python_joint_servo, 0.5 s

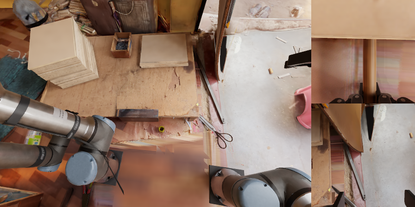R joints -71 -54 -112 -78 81 17, 379 -363 544, 46 -1 -89, 0 -100 1, 87. L joints -4 -116 -156 3 86 78, 169 571 21, 6 0 -100, 14 -99 0, 18. Camera 81 -2 886, 36 11 -92, 14 -99 -7
right.servo_j([-1.242, -0.950, -1.950, -1.359, 1.405, 0.289])
right.gripper.move(0.087)
left.servo_j([-0.069, -2.027, -2.721, 0.048, 1.509, 1.354])
left.gripper.move(0.018)

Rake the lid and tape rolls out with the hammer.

left.servo_j([0.269, -2.043, -2.837, 0.169, 1.518, 1.585])
left.gripper.move(0.000)
